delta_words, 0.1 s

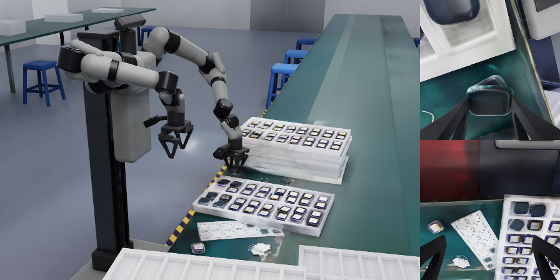R -108 589 1518, 0 100 -1, 35 1 94, 89. L 98 789 1828, 0 100 -1, -74 0 68, 43. Camera 828, 0 34 94, 100 0 0

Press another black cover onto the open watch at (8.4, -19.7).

R right 0 L right 2 up 37 near 12 cw 8 tipright 1 close 2
